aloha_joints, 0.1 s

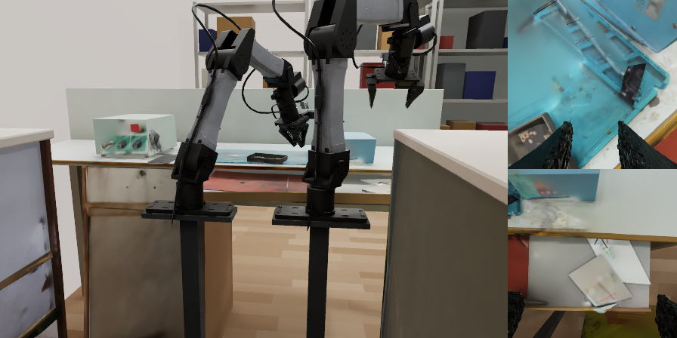R joints -45 88 94 -76 -21 -43, 275 -340 255, 48 2 -88, 2 -100 -2, 94. L joints -27 119 101 -49 6 15, 433 -89 115, 30 -27 -91, -69 -72 -1, 35. Camera -828 -113 300, 97 13 -21, 14 -99 0
[-0.470, 2.076, 1.760, -0.847, 0.108, 0.268, 0.37, -0.793, 1.535, 1.634, -1.318, -0.365, -0.749, 1.00]

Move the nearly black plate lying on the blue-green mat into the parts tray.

[-0.496, 2.067, 1.727, -0.726, 0.197, 0.372, 0.38, -0.793, 1.535, 1.634, -1.318, -0.365, -0.749, 1.00]
